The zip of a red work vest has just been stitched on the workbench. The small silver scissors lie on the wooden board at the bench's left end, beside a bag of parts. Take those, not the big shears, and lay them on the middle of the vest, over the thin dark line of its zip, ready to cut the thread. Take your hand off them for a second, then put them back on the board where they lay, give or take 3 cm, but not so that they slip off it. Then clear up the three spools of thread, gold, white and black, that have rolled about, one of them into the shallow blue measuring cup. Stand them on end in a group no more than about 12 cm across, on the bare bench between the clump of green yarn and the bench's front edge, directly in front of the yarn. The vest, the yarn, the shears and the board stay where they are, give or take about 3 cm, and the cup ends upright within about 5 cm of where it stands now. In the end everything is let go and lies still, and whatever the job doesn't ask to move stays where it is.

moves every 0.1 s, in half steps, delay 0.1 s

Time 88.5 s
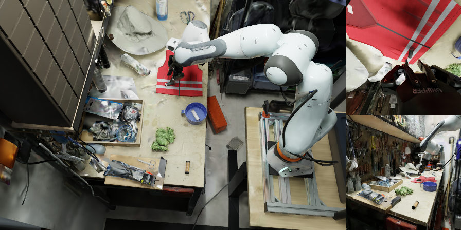C563 R498800456465593487535500406038e598683395

R502496498
R502498498
R502498498
R502498498
R502498498
R502498498
R502498498
R502498498
R502498498
R504498499
R504498499
R504498499
R504498499
R504500499
R504500499
R505502497
R505502497
R504508499
R502512500
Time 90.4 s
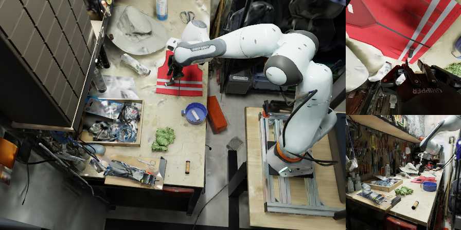C563 R498800456465593487535500406038e598683395

R500528502500504500500
R497540506
R495538507502506500500
R492544511502506500500
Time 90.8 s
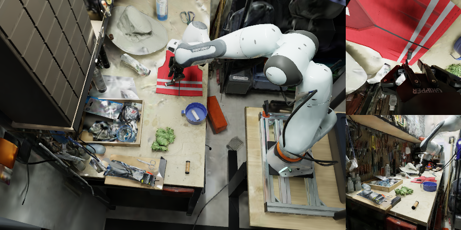C563 R499802455466593486534498406038e598684395

R488544512504506503500
R488542512504506503500
R488540512
R488532510
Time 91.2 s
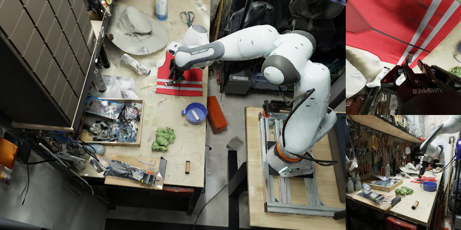C563 R500808455466593487532499405038e596685396

R488528510
R488528510
R488530508
R488526508
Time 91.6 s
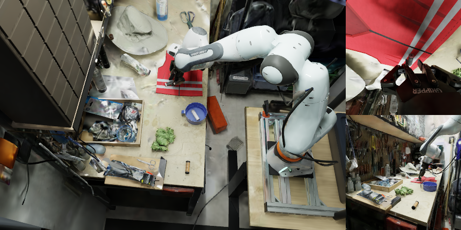C563 R500810455466593487532499405038e596686397

R488524508
R488520508
R488516508
R486514508
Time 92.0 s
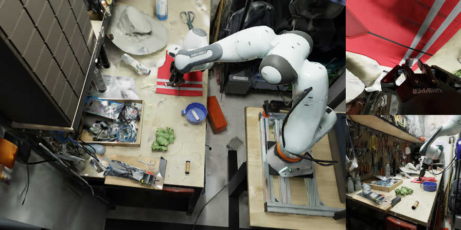C563 R500811455466593487531498405038e595686398

R486514508
R486514508
R486514508
R489512506
R491508504
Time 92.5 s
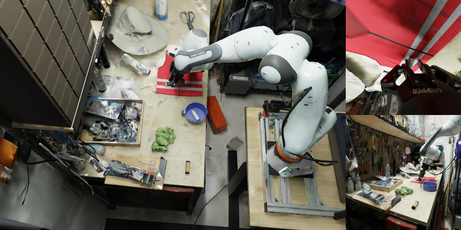C563 R500812456465593488531500405038e595687398

R493504505
R493498505
R495496505
R495496505
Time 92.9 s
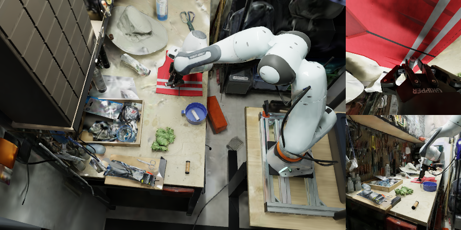C563 R499814456465593489531500405038e594687399

R497498504
hold
hold
hold
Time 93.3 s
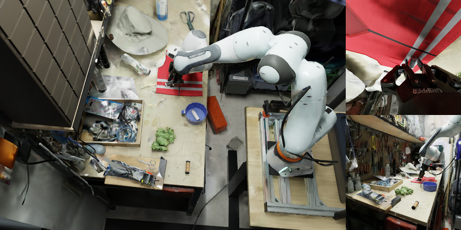C563 R498813456464593489531501405038e594688399

hold
hold
hold
hold
R502498498498500500462
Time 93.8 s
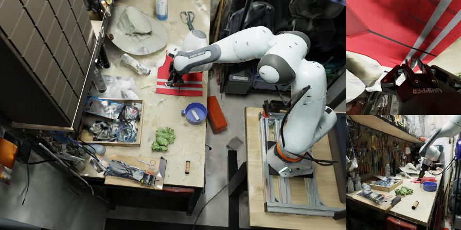C563 R498813456464593489531501405038e594688399

R502498498498500500462
R502498498498500500466
R500498498498500500476
R500498498500500500482
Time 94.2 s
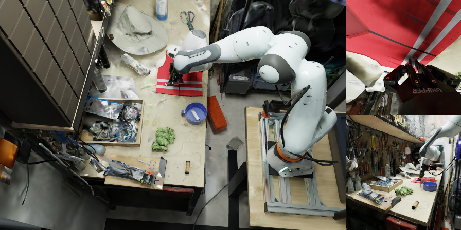C563 R499813456464593488531500405018e594688399

R500498500500500500482
R500500500500500500482
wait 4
R500490500
R500480498
R504460491503496496490
R507442483504492491490
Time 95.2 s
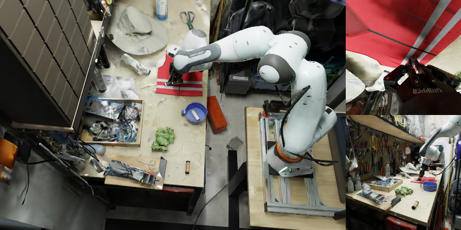C563 R498812456464593488532500405018e595687399

R513436466507482483490
R517434452513474474490
R521444441518470469490
R524454435521468465490
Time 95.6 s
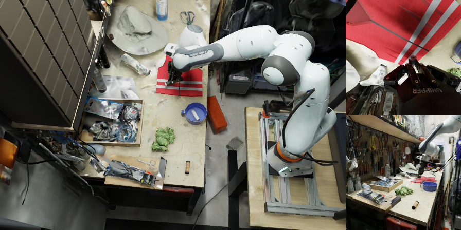C563 R498805452472595486542499409018e596684395

R527462434523466466490
R530468436525466466490
R532470439527466466490
R531472441529466467490
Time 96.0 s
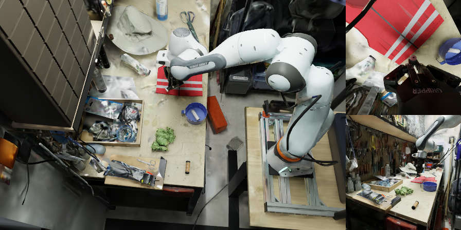C563 R500799440492599492562499421017e596681388

R533474441532466469490
R533476441534466472490
R534480439535464474490
R534480439535464476490
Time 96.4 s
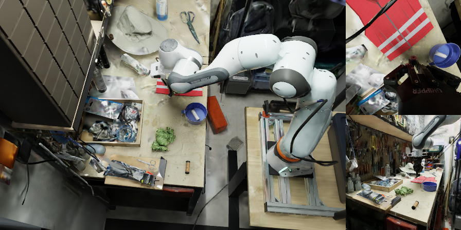C563 R502797431505600504575498434017e596679382

R534482437537464478490
R534482437538464481490
R534484437540464483490
R532484437539464485490
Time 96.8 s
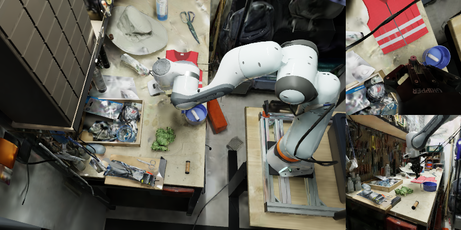C563 R504795421515596524588498453017e597677376

R532484437539464487490
R530484436541462489490
R530486438542462494490
R530486438542462496490
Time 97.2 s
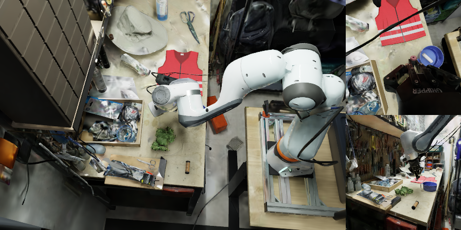C563 R506794411516589544596497471017e599675370

R530488438541462498490
R528488438543462500490
R526490438542460502490
R524492435542460504490
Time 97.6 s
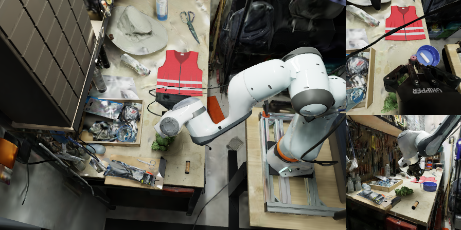C563 R508794402509580560599497489017e600674366

R524494435542460506490
R522496435541460510490
R522500435541460512490
R520502435538458513490
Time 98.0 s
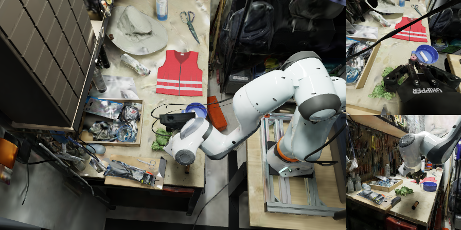C563 R511796391494564576599497511017e601673361

R518506434538458515490
R516510434537458517490
R514522437534460516490
R511532443528464515490
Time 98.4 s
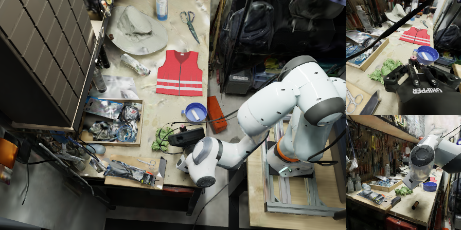C563 R513796383477550584596497528017e601674358

R506530458518474514490
R503534472510482512490
R500532480506488509490
R499532484504490509490
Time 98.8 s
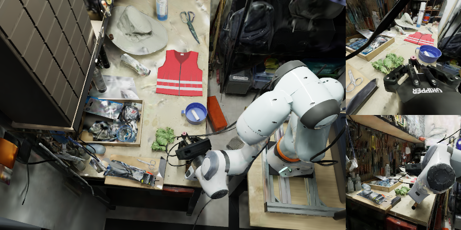C563 R514801378466540585592497539017e596676356

R497524485502490509490
R497522485500492508490
R494520487500492508490
R494522487500494508490
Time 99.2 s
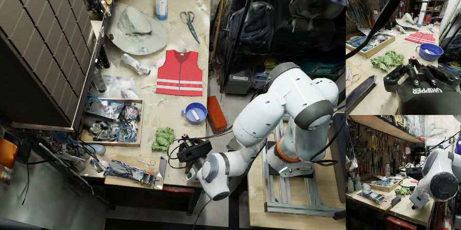C563 R515804377464539585592497540017e593677356

R494522487500494508490
R494524487499494506490
R490520488499494506490
R490516488499494508490
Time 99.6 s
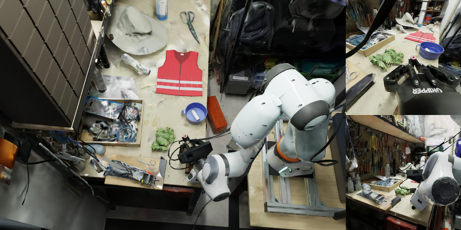C563 R515806377464538585591497541017e591679356

R490510490499494508490
R490508490499496508490
R490506490499496508490
R490506490499496508490
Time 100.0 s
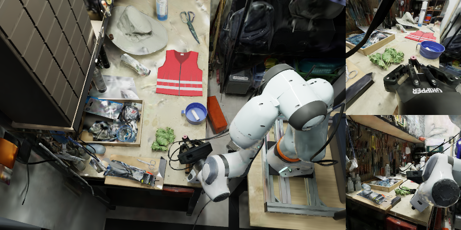C563 R515807377463538585591497541017e589679356

R493506493499496506490
R497504495
hold
hold
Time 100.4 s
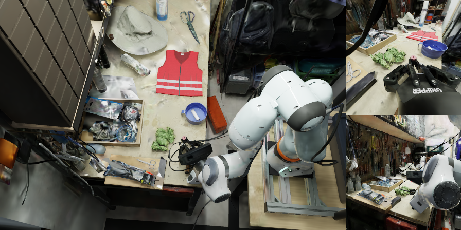C563 R514808376461537584591500542017e589680356

hold
hold
R502500500500500500523
R502500500500500500523
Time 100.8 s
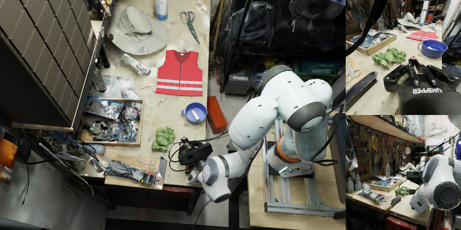C563 R514808376461537584591500542017e589680356

R502500500500500500522
R502500500500500498513
hold
hold
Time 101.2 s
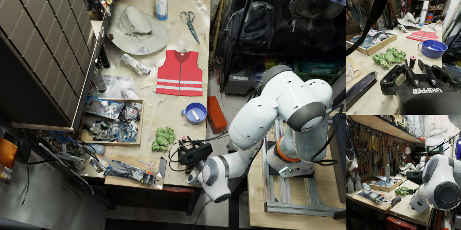C563 R514808376461537584591500542040e589680356

hold
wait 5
R503492496
R505484493
R509462485498500500500
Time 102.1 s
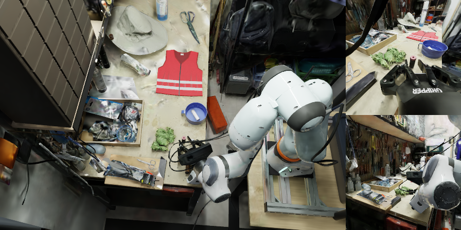C563 R514808376461537584590499543040e589680355

R514442478494500499500
R519430485481500492500
R523424494470500488500
R529434522449498478500
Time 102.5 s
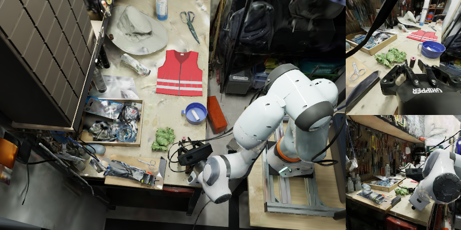C563 R514804373462543582591498542040e595677355

R534444549436498474500
R536456568428498470500
R537462574426500470500
R535472565428498472500
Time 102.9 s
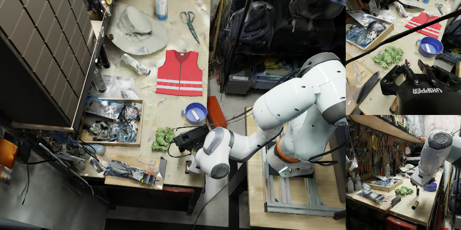C563 R517799378473572564591497542040e615669357

R530482557431496475500
R527490554435496476500
R526496556437494476500
R525500562437494476495
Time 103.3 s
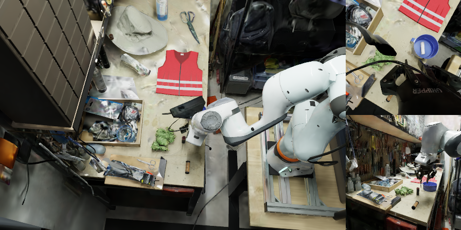C563 R522797389487593534591497542040e625668361

R521500571436492474495
R521504581440492472491
R514510588444492473494
R504514574457492480500
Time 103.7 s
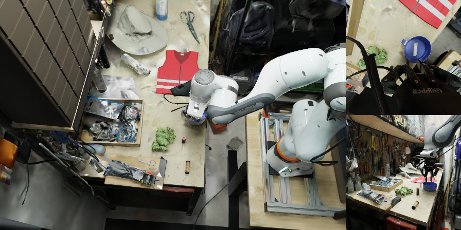C563 R530797403501600498589500545029e623669367

R497516560468494484500
R490514533482496488500
R489508516489496492500
R489502504494498497500
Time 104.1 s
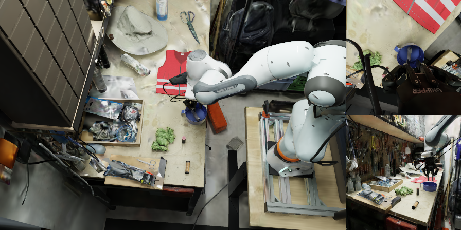C563 R530799410507599487588500547029e616670370

R492498500
R492496499
R492496499
R494496499
